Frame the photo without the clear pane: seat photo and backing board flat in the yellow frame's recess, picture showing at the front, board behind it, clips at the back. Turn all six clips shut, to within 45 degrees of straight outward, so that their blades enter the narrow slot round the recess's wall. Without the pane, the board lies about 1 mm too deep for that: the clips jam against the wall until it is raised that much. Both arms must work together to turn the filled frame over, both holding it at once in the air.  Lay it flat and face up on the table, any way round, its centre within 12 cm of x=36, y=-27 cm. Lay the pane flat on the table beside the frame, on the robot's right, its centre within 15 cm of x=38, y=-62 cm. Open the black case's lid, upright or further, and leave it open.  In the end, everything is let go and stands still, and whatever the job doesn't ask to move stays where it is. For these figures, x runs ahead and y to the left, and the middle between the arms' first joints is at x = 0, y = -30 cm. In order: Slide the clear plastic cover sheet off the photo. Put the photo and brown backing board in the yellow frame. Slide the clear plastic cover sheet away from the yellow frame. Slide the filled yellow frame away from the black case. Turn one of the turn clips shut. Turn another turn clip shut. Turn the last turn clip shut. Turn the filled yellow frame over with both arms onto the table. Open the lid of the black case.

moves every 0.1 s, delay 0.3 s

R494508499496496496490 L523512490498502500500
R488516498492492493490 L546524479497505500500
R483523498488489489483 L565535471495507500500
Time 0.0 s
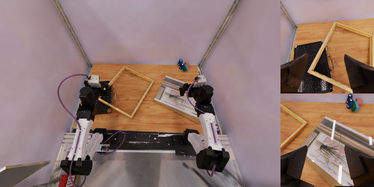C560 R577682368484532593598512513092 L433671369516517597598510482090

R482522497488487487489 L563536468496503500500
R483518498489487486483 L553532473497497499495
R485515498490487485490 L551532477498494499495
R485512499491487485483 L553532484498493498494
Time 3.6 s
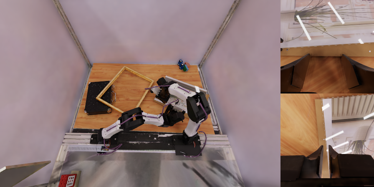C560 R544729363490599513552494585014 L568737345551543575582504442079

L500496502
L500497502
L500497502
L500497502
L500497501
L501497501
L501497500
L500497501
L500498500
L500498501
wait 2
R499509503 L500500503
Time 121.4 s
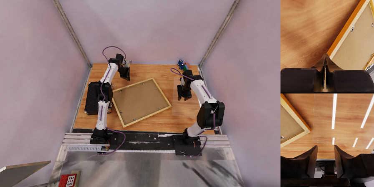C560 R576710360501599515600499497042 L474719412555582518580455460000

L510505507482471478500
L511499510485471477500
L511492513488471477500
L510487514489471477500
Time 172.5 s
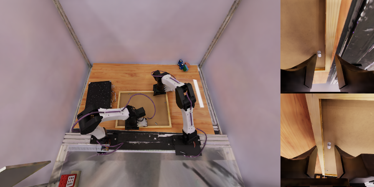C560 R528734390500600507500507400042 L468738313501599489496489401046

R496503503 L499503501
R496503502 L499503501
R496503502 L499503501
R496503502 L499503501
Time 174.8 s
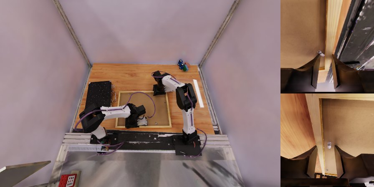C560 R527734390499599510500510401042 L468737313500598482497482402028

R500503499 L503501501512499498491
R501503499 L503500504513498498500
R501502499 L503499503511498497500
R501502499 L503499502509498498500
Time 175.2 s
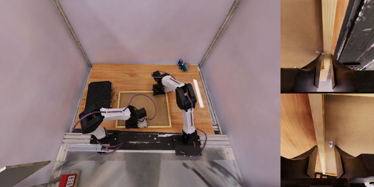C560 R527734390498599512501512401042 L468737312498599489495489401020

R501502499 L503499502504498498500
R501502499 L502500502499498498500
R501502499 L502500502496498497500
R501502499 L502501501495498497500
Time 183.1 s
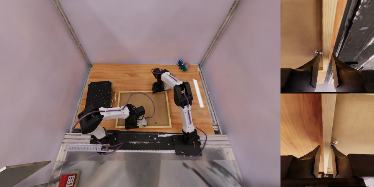C560 R526735394496600501502501400027 L468737311502598482498482402030

R511501499498501497500 L499515506502502501500
R511501499498501497500 L499515505502502501500
R510501499498501497500 L499515505502502501500
R510501499498501497500 L499515506502502501500
R509501499499501497500 L499515505502502501500
R508501498 L499515505502502501500
R506501498 L499515505502502501500
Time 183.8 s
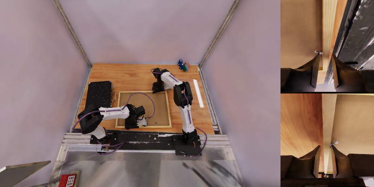C560 R526735394496600500502500400027 L468737311502598482498482402030

R505501498 L499515505502502501500
R505501498 L499515505502502501500
R505501498 L499515505502502501500
R505501498 L499515505502502501500
R505501498 L499515505502502501500
R505501498 L499515506502502501500
R505501498 L499515506502502501500
R505501499 L499515505502502501500
R505501498 L499515505502502501500
R505501498 L500506507505502502513
R505501498 L502497508508502502513
R505501498 L502492508508502501511
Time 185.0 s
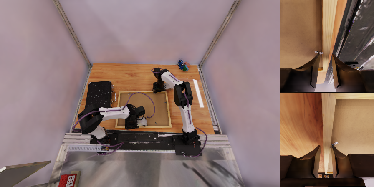C560 R527735394496600499501500400027 L468737311502598482498482402030

R504501498 L502487511508501501500
R504501498 L502480511507500500500
R504501498 L503472508505500500500
R500496492502500498515 L503469527506500499500
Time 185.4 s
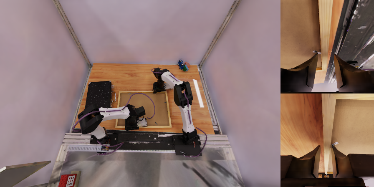C560 R527735394496600500501500400027 L468737311500599483497483402041

R495491485504500498515 L501468545506500500500
R495488485503500498511 L498474562507500500500
R491485487 L496481569506502502500
R488478495 L494489568504504503505
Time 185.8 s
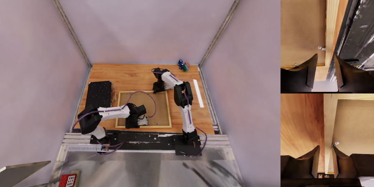C560 R528735394497600501501501400036 L470733315502599486497486401041

R487470495501499503500 L495491568504505504505
R486467487501486503500 L496491569504505503506
R482463481502473505500 L497491570505506502500
R476462477503460509500 L496492569504505502500
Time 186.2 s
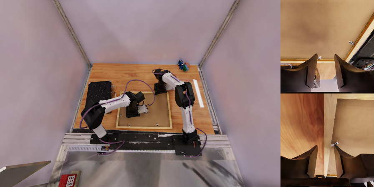C560 R531735391501600501500501400042 L470729336503599490501490400043

R473461472504451511500 L495493568504505503500
R470461463504446513506 L495495567504504503500
R467462457503443514506 L495497566503504503500
R464464452503441515506 L495502564503504503500
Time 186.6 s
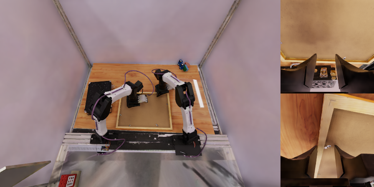C560 R534734386508600497519495402042 L471729358504600493500493400046

R462466452503441516500 L495507562504503503500
R463470450503441517500 L494504540503503504500
R463471452503443519500 L494499519501503504500
R463473453503443520500 L495491504501503503500
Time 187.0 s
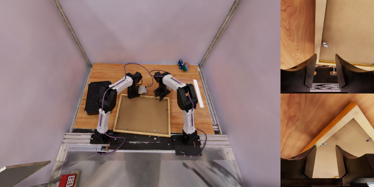C560 R535731372511599495563489423049 L471732380504600497499497400046

R462474453503444520500 L496490502501502503500
R462477452503444520506 L498490501
R462479451502444520506 L498490501
R463482452501445520505 L498492502
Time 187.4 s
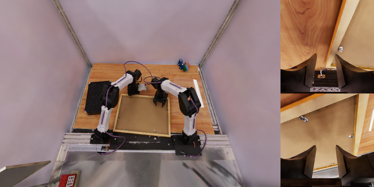C560 R534729355512599493593486466049 L470735387503600497497497400046

R463483453500445520500 L498494502
R464486455499446520500 L499496501
R464488456498446520500 L500498500
R464490459497446519500
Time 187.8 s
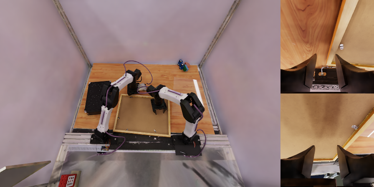C560 R532728340513599494598488512055 L470734387501600498497498400046

R465491461496446519500
R465495465495449519500
R466500466494451519500
R466498475494466519500
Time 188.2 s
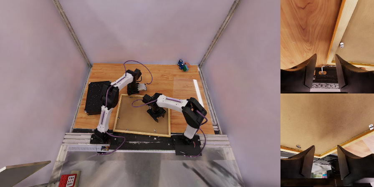C560 R532729325515599497575490565056 L469733387500600498496498400046

R466494483495479519500
R465490489496490519500
R466489490496495519500
R466489489496496518500
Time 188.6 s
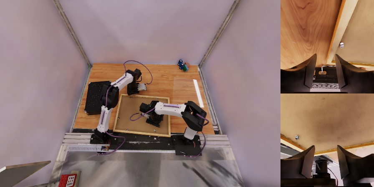C560 R532731318516599499544494590056 L469733387500600498496498400046

R467489489496497518500
R470490489495498516500
R475492489495499513500
R482496491494500508500
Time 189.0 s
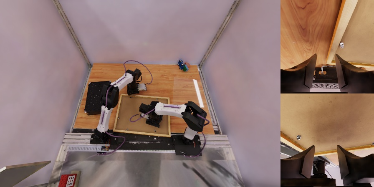C560 R531731318514599499538495593056 L469733387500600498496498400046

R488498493495500505500
R492498496497500503500
R497500497
hold
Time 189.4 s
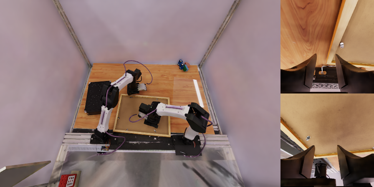C560 R525729316503600498536501593056 L469733387500600498496498400046

hold
hold
hold
hold
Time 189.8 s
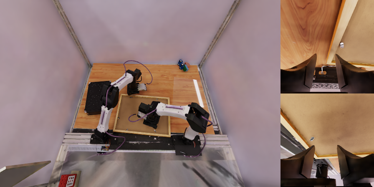C560 R523728315500600496536504593056 L469733387500600498496498400046

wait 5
R498490486500503499500 L504490490500502500500
R494480472500506499500 L508480481500505500500
R493485468500508500500 L510485479500506500500
R497492473500509500500 L508492482500506499500
R501500482500509500500 L503504487499504500500
R503505487499509499500 L500512491498503501500
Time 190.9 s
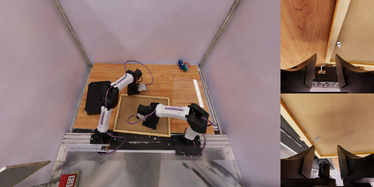C560 R521727311500600496535504593056 L471730385501600498494499400046

R505507488499507499500 L502512496
R506508488499506499500 L505509499501503499500
R504508490500505499500 L506508500502503499500
R502508491500504500500 L505507500502503498500
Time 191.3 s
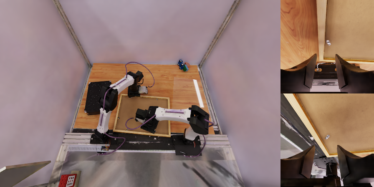C560 R519725305499600496540504591056 L471729379499600497490496401046

R501508491500504500500 L505505501502503498500
R503507493500504500500 L504503503502502498500
R504506496500503500500 L505501504502502498500
R504505498 L504501504502502498500
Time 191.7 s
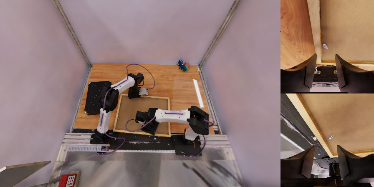C560 R519727302500600495543504590056 L472732377499600496489496401046

R505504498 L503501504
R505504498 L503501504
R505504498 L503501504
R504502499 L503501503
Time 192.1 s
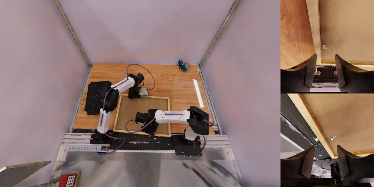C560 R519727301500600496543504590056 L472732377499600496488496401046

L502501502
hold
hold
hold
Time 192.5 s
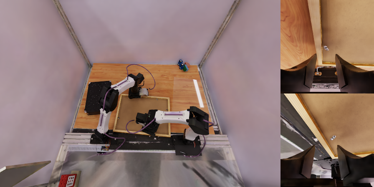C560 R520729301501600495545504589056 L473733378500600497487497401046

hold
hold
hold
R500504502500501499500 L501503504
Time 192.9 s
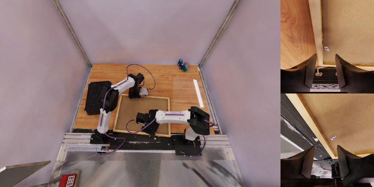C560 R520728301500600496545504589056 L473733379501600498486498401046

R499507503500502499500 L502506508
R499507503 L502506509
R499510501 L502510509
R500512501 L502513509
R501513501 L502515508
R501514501 L501517506
R501514501 L500520504
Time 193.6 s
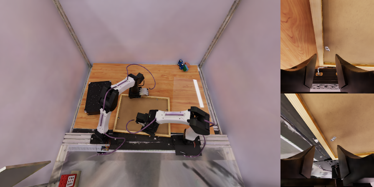C560 R519729301498600496545504589056 L474732379501600498486499401046

R501514501 L498522502
R502514500 L497524500497499502500
R501511501 L496523499497499503500
R501509501 L497520499497499503500
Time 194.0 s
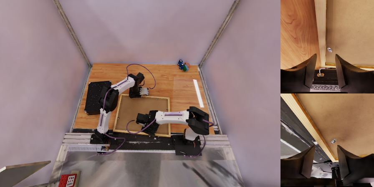C560 R520732301499600496545504589056 L475733380503600501486501401046

R500506501 L497518500497499502500
R500506501 L496518499497499503500
R501506501 L496518499496499503500
R501506500 L496517499496499503500
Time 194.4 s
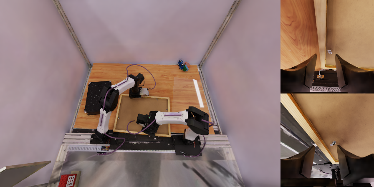C560 R520733301498600496545504589056 L475734381503600501486501401046

R501505501 L496515499497499502500
R501502501 L498508500
L499504501
L499504501
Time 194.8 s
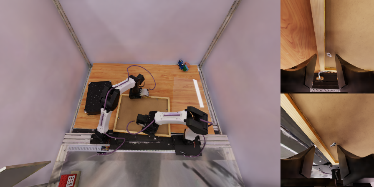C560 R520734301499600496545504589056 L474737380502600499486499401046

L499504500
L500504501
L500504500
L499504500
L499504500
L500504500
L499504500
L499504500
R496499500 L499504500
R493499501 L500504500
R491498501 L499504500
R491499501499496501488 L499504500
R491499501499492503488 L499504500
R490499500497486505486 L499504500
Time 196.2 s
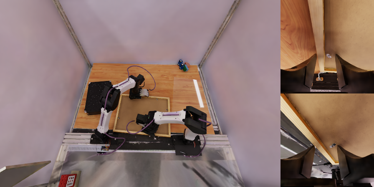C560 R520735301501600495546504589056 L474738380501600498486498401046

R489499499495481506494 L499504500
R489499498495476505490 L499504500
R489500498496474505493 L500504500
R491500498497474505504 L500504500
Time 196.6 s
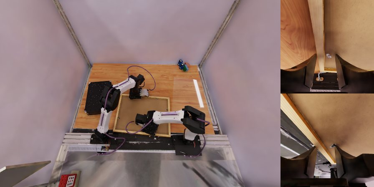C560 R520735301503600493543505590044 L474738380501600498486499401046

R493500499499475505505 L500504500
R494500500500481504500 L500504500
R493501501501487504500 L500504500
R492501501501491504500 L500504500
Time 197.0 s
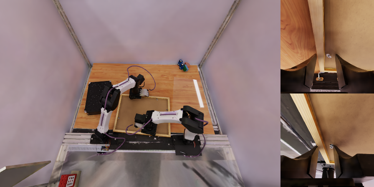C560 R519735301503599489526510596037 L474738380501600498486499401046

R492501501501493504500 L500504500
R492501501501494503500 L499504500
R492501501501495503500 L500504500
R492501501501496503500 L500504500
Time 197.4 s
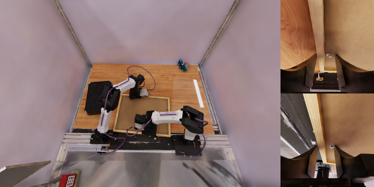C560 R520734300503599487515512598041 L474738380501600498486499401046

R492501501501497503500 L500504500
R492501501501497503500 L500504500
R492501501501498503500 L500504500
R492501501501499503500 L500504500
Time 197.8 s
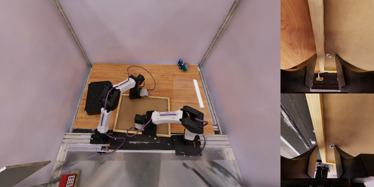C560 R520734300503599487512512598041 L474738380501600498486499401046

R492501501501499503500 L500504500
R492501501501499503500 L500504500
R492501501501500503500 L500504500
R492500501501500503500 L500504500
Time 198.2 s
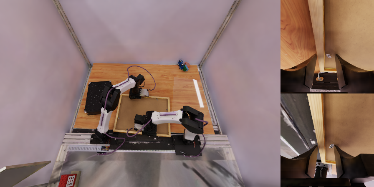C560 R520734300504599487511512599041 L474738380501600498486499401046

R492500502501500503500 L500504500
R489492502503500503500 L500504500
R487483502505500503500 L500504500
R488485501504500503500 L500504500
R497488500501501501500 L500503500
R506496500498502498500 L500503500
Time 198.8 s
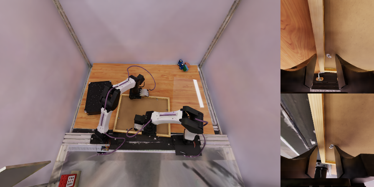C560 R518734300503599488510511599041 L474738380501600498486499401046

R510500499497503497500 L500503500
R510500499497503496500 L500503500
R510501498497502496500 L500503500
R512503498496502496500 L500503500
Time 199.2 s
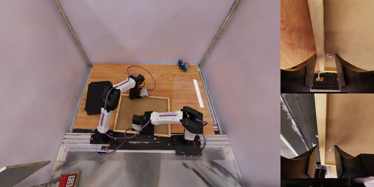C560 R514732301498600491507509599041 L474738380501600498486499401046

R511503498496503497500 L500503500
R512504497496503497500 L500503500
R514503495496503496500 L500503500
R514503495496503496500 L500503500
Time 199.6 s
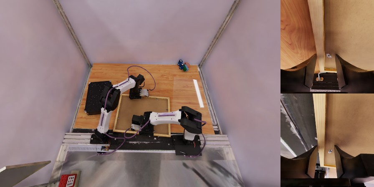C560 R513734301498600491506509599041 L474738380501600498486499401046

R514502495496503496500 L500503500
R514502495496503496500 L500503500
R514502495496503496500 L500503500
R514502495496503496500 L500503500
R514502495496502496500 L500503500
R513502495497502496500 L500503500
R513502495497502496500 L500503500
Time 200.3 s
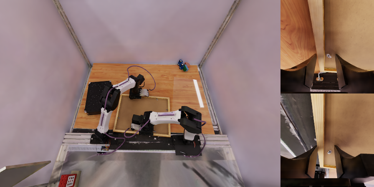C560 R513734302497599490507510599041 L474738380501600498486499401046

R514502495497502496500 L500503500
R514502495497502496500 L500503500
R514502495497502496500 L500503500
R513502495497502496500 L500503500
R524493495500502495500 L500503500
R533484495503502495500 L500503500
R533485495501502495500 L500503500
R528487496500502495500 L500503500
R518493499499503496500 L500503500
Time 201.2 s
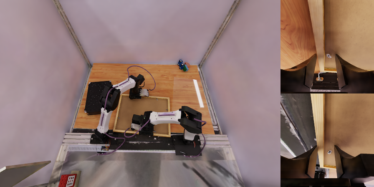C560 R514734301497599490507510599041 L474738380501600498486499401046

R515499498498502496500 L500503500
R514499499498502496500 L500503500
R512500499497502497500 L500503500
R510502499496502497500 L500503500
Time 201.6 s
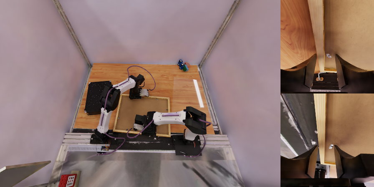C560 R518733301498600490507510599041 L474738380501600498486499401046

R510504498497502497500 L500503500
R510505497497501497500 L500503500
R510503496497501497500 L500503500
R510502496497501497500 L500503500
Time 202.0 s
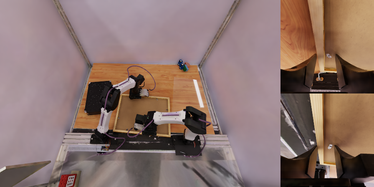C560 R519733301498599490508510599041 L474738380501600498486499401046

R510502496497501497500 L500503500
R510502496497501497500 L500503500
R510502496497501497500 L500503500
R510502496497501497500 L500503500
R510502496498501497500 L500503500
R510502496498501497500 L500503500
R510502496498501497500 L500503500
R510502496498501497500 L500503500
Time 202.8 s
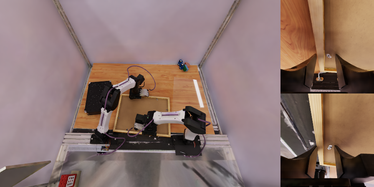C560 R519734301498599489508511599041 L474738380501600498486499401046

R510502496498501497500 L500503500
R510502496498501496500 L500504500
R510502496498501496500 L500504500
R508501496499501496492 L500503500
R506501496500501496492 L500504500
R506501495499501496480 L500504500
R506501496499501496485 L500504500
R507501498503501496486 L500504500
R507501499506501496487 L500504500
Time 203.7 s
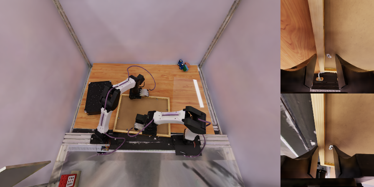C560 R519734300498599487508513599034 L474738380501600498486499401046

R507501499509501496487 L500504500
R507500499511502496490 L500504500
R508500499512502496490 L500503501
R508500500513504496488 L500503501
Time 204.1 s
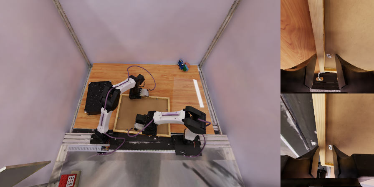C560 R519734300498599487508513599032 L474738380501600498486498401046

R508500501513505496488 L500503501
R508500501514504496488 L500503501
R508499500511504496487 L500503501
R508499499509504497490 L500503501
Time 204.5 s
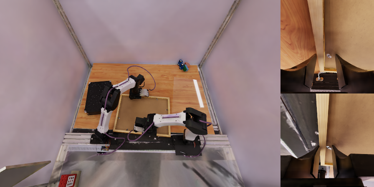C560 R519734300499600496506504600029 L474738380501600498486498401046

R508499499503504497490 L500503500
R508500499499504498490 L500503501
R508500499496504498490 L500503501
R508501499495503498490 L500503500
